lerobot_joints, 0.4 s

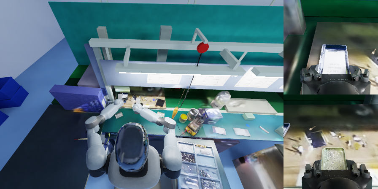R joints 2 80 -47 63 97 -18 57, 732 3 49, 72 -2 -69, -3 -100 0, 62. L joints -5 -63 49 -53 -89 21 -25, 821 204 47, 77 -3 -63, -4 -100 0, 79. Camera -119 -37 1193, 66 1 -75, 2 -100 1
{"right_j1.pos": 2.0, "right_j2.pos": 80.0, "right_j3.pos": -47.4, "right_j4.pos": 63.0, "right_j5.pos": 96.9, "right_j6.pos": -18.4, "right_j7.pos": 57.4, "right_grip.pos": 60, "left_j1.pos": -5.4, "left_j2.pos": -62.7, "left_j3.pos": 49.3, "left_j4.pos": -52.9, "left_j5.pos": -88.8, "left_j6.pos": 20.8, "left_j7.pos": -24.9, "left_grip.pos": 77}

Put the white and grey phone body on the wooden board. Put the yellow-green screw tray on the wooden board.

{"right_j1.pos": 2.1, "right_j2.pos": 80.2, "right_j3.pos": -47.8, "right_j4.pos": 62.5, "right_j5.pos": 96.7, "right_j6.pos": -18.3, "right_j7.pos": 57.4, "right_grip.pos": 98, "left_j1.pos": -5.3, "left_j2.pos": -62.7, "left_j3.pos": 49.3, "left_j4.pos": -53.0, "left_j5.pos": -88.5, "left_j6.pos": 20.6, "left_j7.pos": -24.9, "left_grip.pos": 100}
